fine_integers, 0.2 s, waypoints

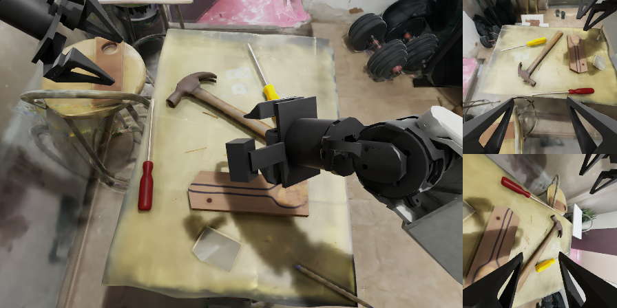R 460 -16 144, 47 56 -68, 77 12 63, 59. L 595 210 169, 0 -68 -74, -100 2 -1, 89. Camera 251 24 513, 44 -1 -90, -2 -100 0
46036,-1550,14372,16315,22983,12216,5934,59486,21033,16933,17716,-18092,7033,8912

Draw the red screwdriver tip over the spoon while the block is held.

46301,779,14217,14522,24608,11088,5988,60352,20408,17368,17179,-18546,6723,8912
